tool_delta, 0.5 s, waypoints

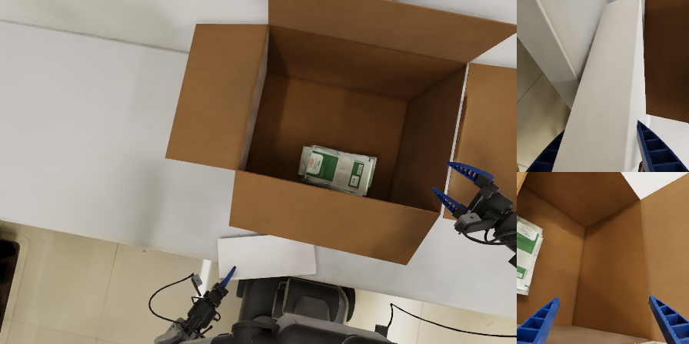R 462 943 59, -60 49 63, 6 -76 65, 90. L -126 1431 -267, 56 35 75, 21 -94 29, 55. Camera 1450, -2 100 8, 100 2 0

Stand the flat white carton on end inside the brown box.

R500500500500500500501 L500547482501501500455
